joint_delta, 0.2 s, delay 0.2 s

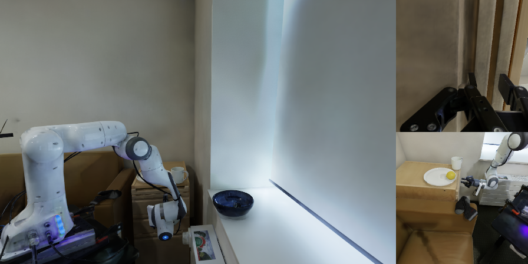R joints -9 87 -5 -85 126 83 -82, 651 81 124, 68 72 14, -9 -10 99, 36. Camera -199 -850 737, 78 61 -14, 61 -79 0

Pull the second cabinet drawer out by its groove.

R506507513522511523504501
